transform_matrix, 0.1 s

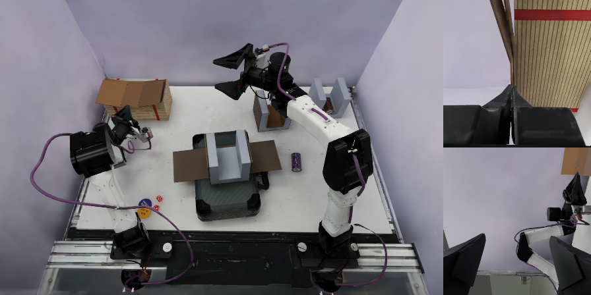R 433 43 376, 44 90 0, -1 0 -100, 91. L 510 412 132, 92 -38 1, 0 -1 -100, 1. Camera -203 21 949, 54 2 -84, 0 -100 -2
right matrix: 0.896 -0.006 0.444 0.433 -0.444 0.001 0.896 0.043 -0.006 -1.000 -0.002 0.376; gripper: 0.091
left matrix: -0.381 0.002 0.925 0.510 -0.925 -0.011 -0.380 0.412 0.009 -1.000 0.006 0.132; gripper: 0.001

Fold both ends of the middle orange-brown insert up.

right matrix: 0.897 -0.006 0.443 0.433 -0.443 0.000 0.897 0.043 -0.005 -1.000 -0.003 0.376
left matrix: -0.382 -0.068 0.922 0.493 -0.915 -0.108 -0.388 0.405 0.126 -0.992 -0.021 0.159; gripper: 0.000
